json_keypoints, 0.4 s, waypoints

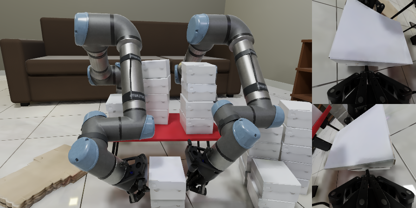R 607 -171 78, -38 57 -73, 86 -7 -50, 0. L 619 -33 83, -33 -43 -84, -94 6 34, 1. Camera 1203 -216 569, -95 12 -28, 12 99 1
{"right": {"points": [652.2, -238.9, 165.8, 597.8, -170.1, 83.2, 615.3, -171.4, 73.1]}, "left": {"points": [658.6, 18.8, 184.3, 609.5, -32.2, 86.9, 628.9, -33.5, 79.9]}}

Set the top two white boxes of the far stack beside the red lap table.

{"right": {"points": [649.5, -239.0, 151.5, 595.5, -169.9, 69.1, 612.8, -171.2, 59.1]}, "left": {"points": [654.2, 14.8, 168.0, 604.7, -36.7, 71.0, 623.9, -38.0, 64.1]}}
